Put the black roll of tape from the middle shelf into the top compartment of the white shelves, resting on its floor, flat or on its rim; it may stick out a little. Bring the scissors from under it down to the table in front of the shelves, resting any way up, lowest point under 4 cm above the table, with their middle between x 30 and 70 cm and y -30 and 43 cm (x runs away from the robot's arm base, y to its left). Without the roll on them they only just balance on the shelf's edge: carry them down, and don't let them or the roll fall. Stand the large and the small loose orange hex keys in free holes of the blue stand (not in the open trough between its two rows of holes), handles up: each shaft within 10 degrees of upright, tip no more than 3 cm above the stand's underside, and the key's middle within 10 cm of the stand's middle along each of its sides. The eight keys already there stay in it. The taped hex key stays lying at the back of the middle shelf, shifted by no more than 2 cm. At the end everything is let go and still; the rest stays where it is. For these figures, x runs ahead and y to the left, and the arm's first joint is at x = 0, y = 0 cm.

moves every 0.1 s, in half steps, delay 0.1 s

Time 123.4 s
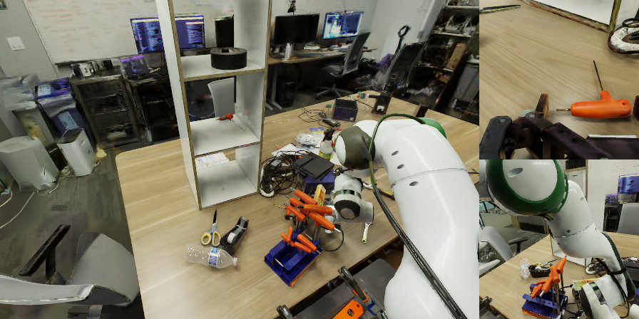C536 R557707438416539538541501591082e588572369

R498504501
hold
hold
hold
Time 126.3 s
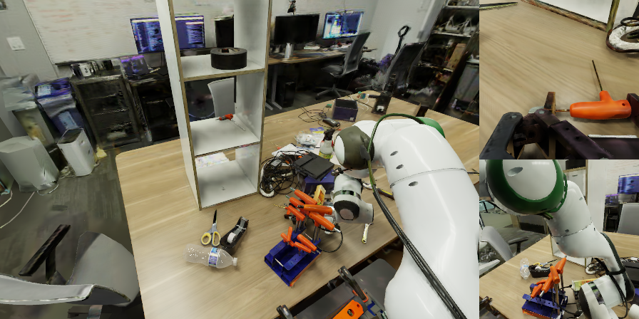C536 R557707438417539539542500591070e588571369

R536396523
R543368524500494496490
R543348519498492492490
R524336502498488488490
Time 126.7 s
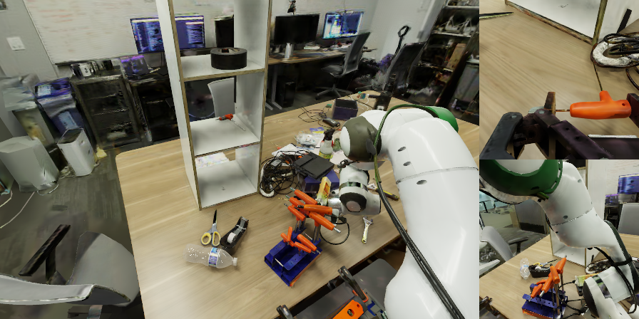C536 R563696441417540539541496591070e589562366

R505332485498484480490
R491334473497482474490
R484336468498482471490
R481336467498482469490
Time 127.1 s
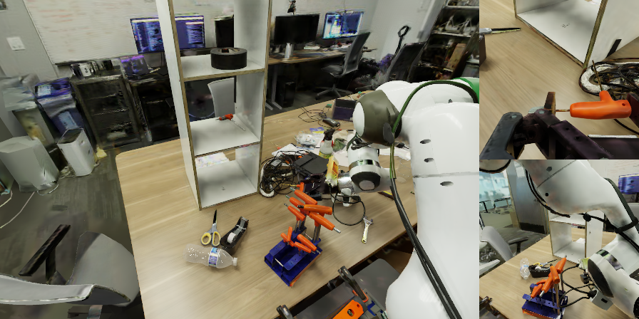C536 R566673441418547533533491594070e588545356

R486338467499482470490
R490338467501482469490
R494338469501484469490
R495344459502482467490
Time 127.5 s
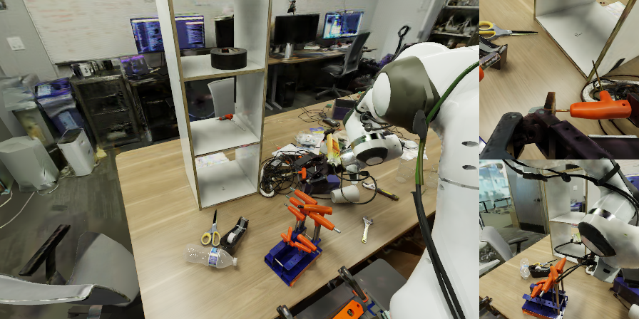C536 R565650437423559525519485597070e585528340

R494350448504480463490
R492372433505478460490
R490390423507478459490
R490416414508478461490
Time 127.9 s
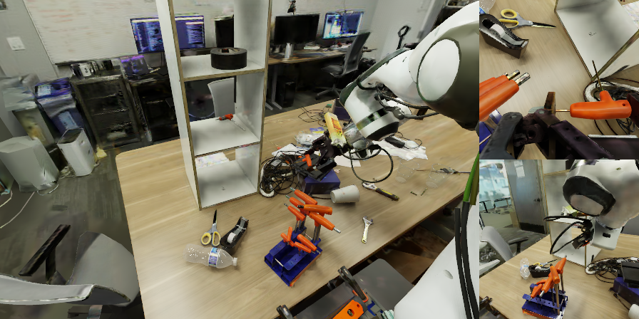C536 R565631429434573516503481598070e588517321

R491436408508478461490
R493456431506486471490
R493466431507486473490
R493474428508486470490
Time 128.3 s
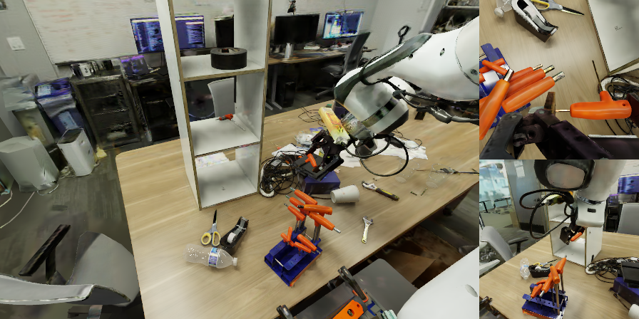C536 R564623415447584510484479596070e593511303

R494480441507488473490
R493478435509488472490
R494478430510486469490
R499478441510488473490
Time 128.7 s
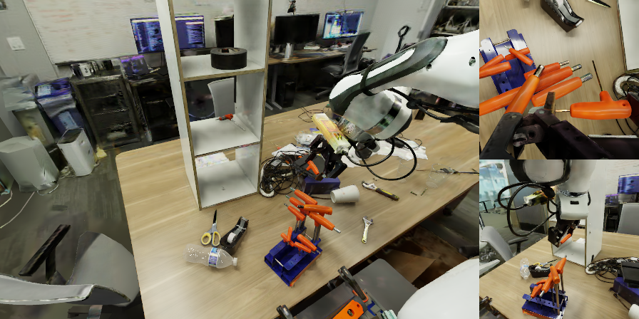C536 R563624404458590507472480594070e596511293

R498476436511488471490
R502478430512486468490
R504478447512490472490
R503484448513488470490
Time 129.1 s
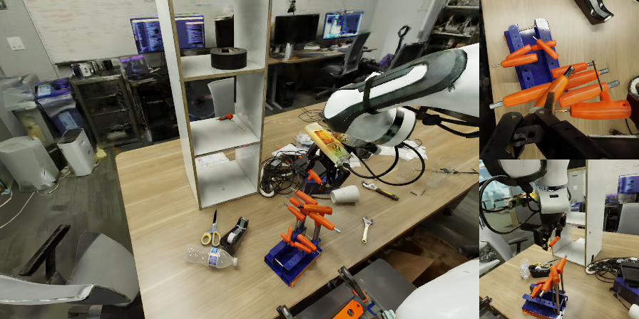C536 R562624391473596505457483589070e597511281

R504488451513484467490
R505498453515480462490
R503502457516478459490
R503508466516478459490
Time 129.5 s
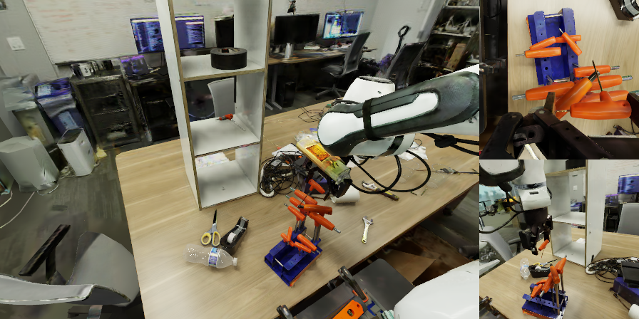C536 R562626383487599506445488583070e597512273

R504512475516478459490
R506516483516478459490
R506518490517478458490
R509530500517478461490
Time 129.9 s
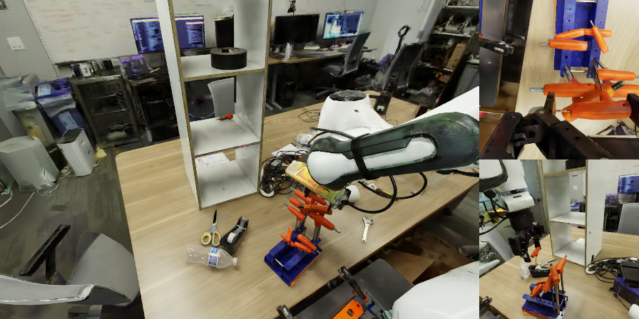C536 R562631375508599509432498573070e594513268

R511538507516480463490
R509528516514486476490
R506528527508494486490
R505524536506498494490
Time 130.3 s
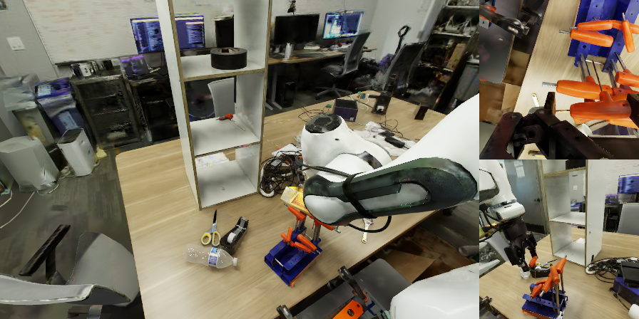C536 R565638372524596516424508565070e590513268

R503522542506500499490
R500522541506502499490
R497516539506502499490
R493512536507502501490
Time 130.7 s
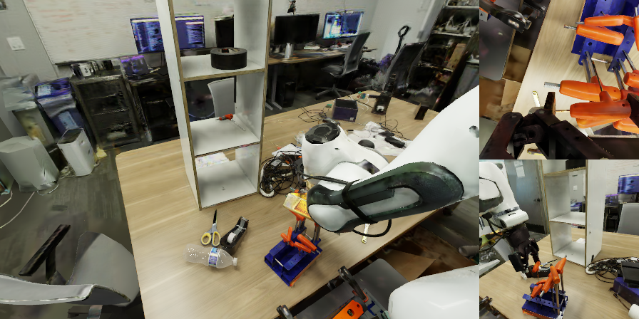C536 R568643373525595517423509563070e588512272

R490508535505502501490
R490506535505502501490
R492506534505502501490
R490506535507502501490
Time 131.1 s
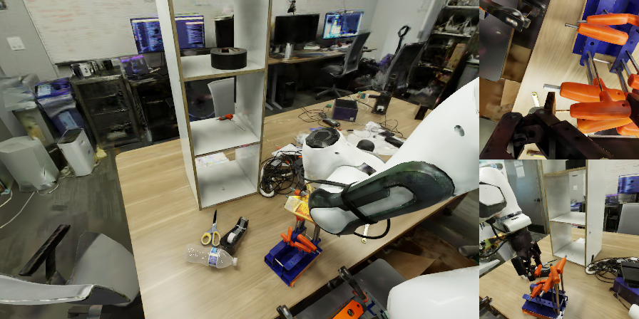C536 R569646374526595517423510563070e586512275

R489502534507504501490
R487498530505504501490
R486492531505502501490
R486490531505502501490
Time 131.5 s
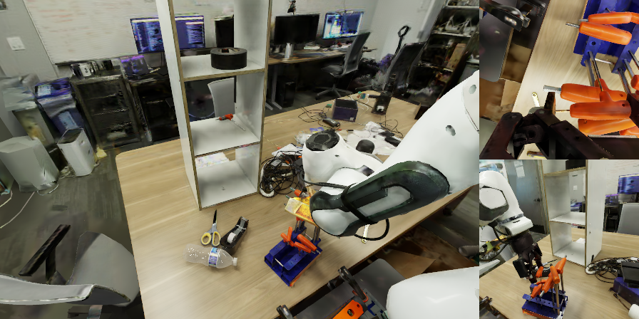C536 R570647374526595516423510563070e585511278

R484488532506502503490
R484488532506502503490
R486490529505502501490
R491494521
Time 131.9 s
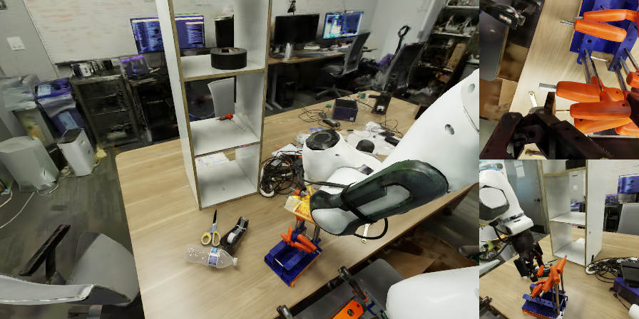C536 R569647376525595518423508564070e585511278

R494498513
R496500505
hold
hold
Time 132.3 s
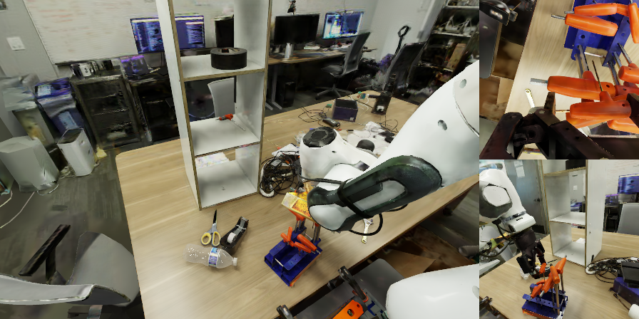C536 R568646379525595519424507564070e585511280

hold
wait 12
R502518496
R501540495498500501490
R502562492496502505490
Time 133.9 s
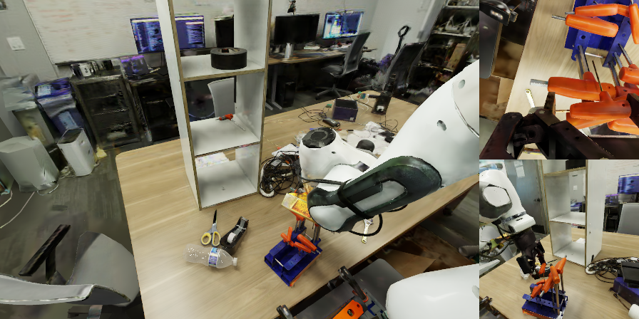C536 R568647378525595519424507564070e584511281

R501576493492502507490
R498566497492502507490
R494564501492502509490
R492558502490502510490
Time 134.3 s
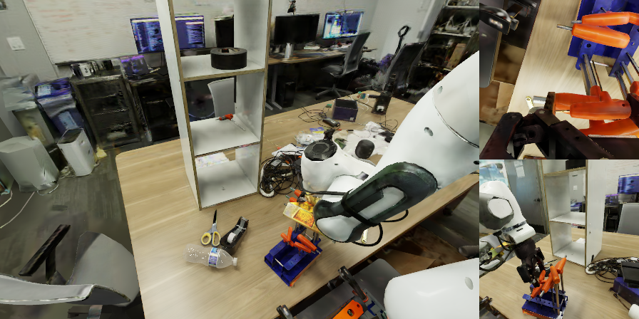C536 R569654376524595518424507564070e583511287

R491554505490502510490
R492542507493502508490
R492536509493502508490
R493532511493502508490
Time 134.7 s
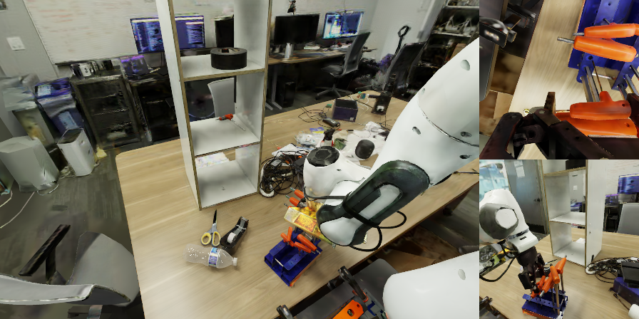C536 R569660375521597515423507564070e583511294

R494530513493502508490
R495530512493502508490
R498532513492502509490
R498532513492500509490
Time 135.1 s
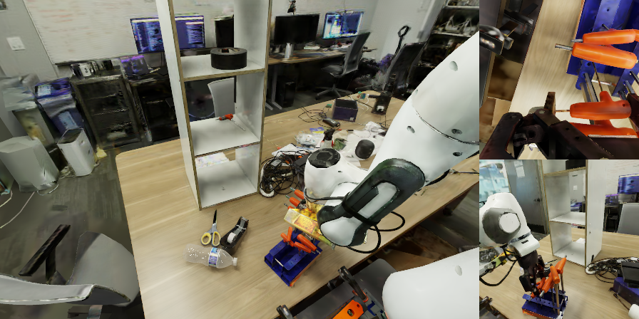C536 R569663375519597513424506564070e583511298

R498528513492500509490
R499522514492498507490
R501518513494498506490
R501514513496498505490
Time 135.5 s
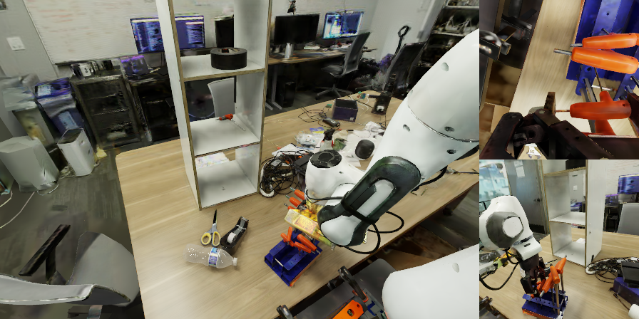C536 R569665375516598511424505565070e584511302

R500512512496500505490
R500512512496498505490
R501510511
R499508507
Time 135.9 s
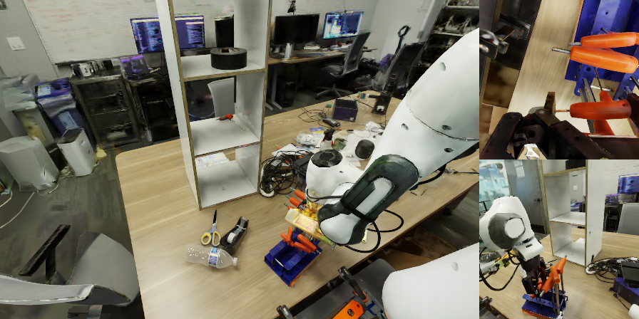C536 R569666376515598511423505564070e584512304

R499506503
hold
hold
hold
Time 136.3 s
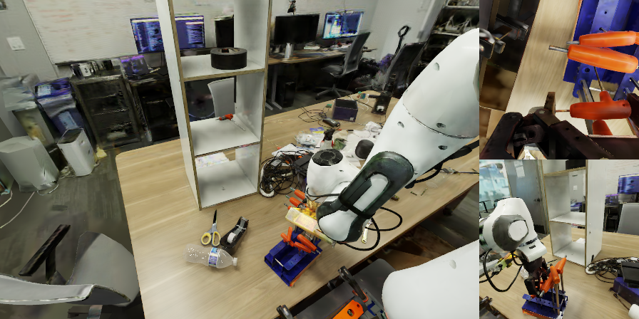C536 R569667377514599509423505564070e584512306

R499496498
R499496498
R499496498
R499496498
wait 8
R502500496
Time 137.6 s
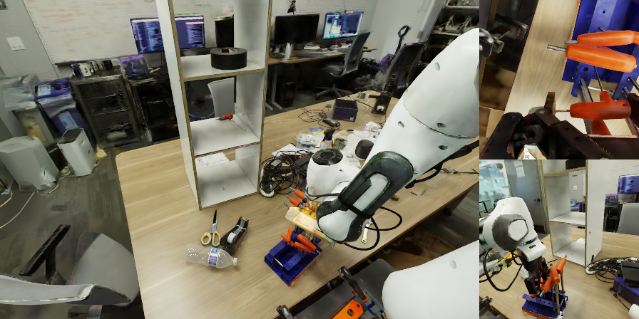C536 R568667377514599510423504564070e584512306

R502500496
R502500496
hold
hold
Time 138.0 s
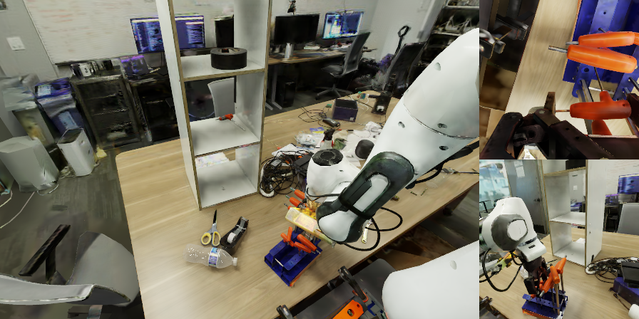C536 R568667376514599510423504564070e584512305

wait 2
R504502502503500494490
R505504504506500490490
R509506508512502484490
R515508514514504480490
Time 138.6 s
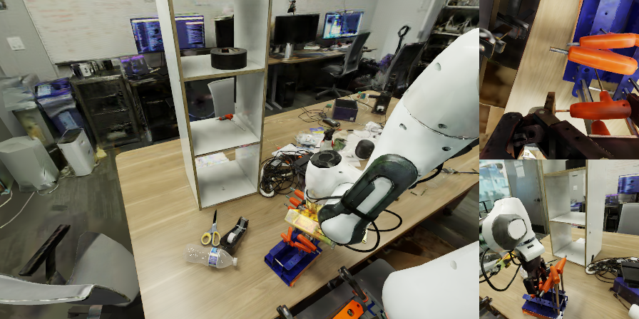C536 R568667376516598512422505563070e584512305

R514510517513506483490
R512512521511506487490
R506516519507504492490
R503520517504504495490
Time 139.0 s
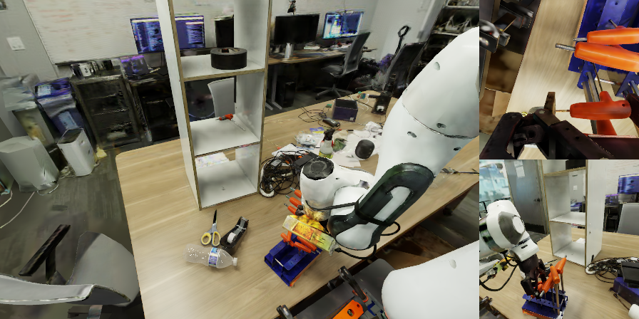C536 R570667376524595518423507563070e584512305

R502520515
R501518513
R501516513
R501514513
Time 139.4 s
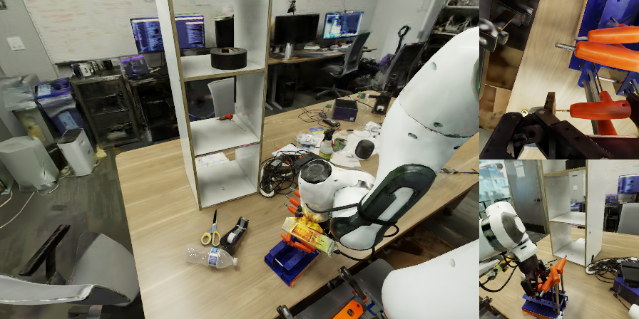C536 R570668376525595519423508564070e584512307

R501514513
R500514512
R498510508
R498506504
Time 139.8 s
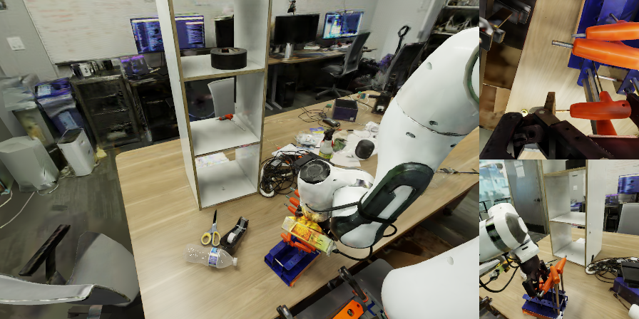C536 R571669378526595519424508565070e584513309

hold
hold
R502496499
R503496498
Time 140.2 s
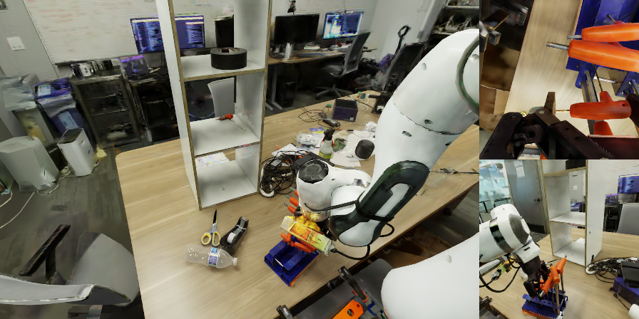C536 R570670378526595519424508565070e584513311

R503496498
R503496498
R503496498
R503496498
R503496498
R502496499
R502496499
R502496499
R503498498
R502498496
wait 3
